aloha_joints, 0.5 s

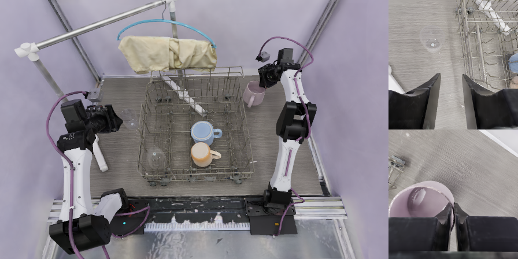R joints -9 134 126 -46 -23 -33, 573 -341 129, 58 31 -75, 51 -86 4, 6. L joints 13 56 59 -38 23 3, 291 311 254, 82 -20 -54, -11 -98 19, 37. Camera -161 -8 953, 50 1 -87, -1 -100 -2
[0.234, 0.980, 1.021, -0.668, 0.404, 0.045, 0.42, -0.153, 2.347, 2.204, -0.811, -0.406, -0.577, 0.07]

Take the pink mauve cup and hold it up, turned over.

[0.060, 1.039, 1.102, -0.636, 0.183, -0.218, 0.42, -0.141, 1.956, 1.842, -0.575, -0.237, -0.430, 0.00]
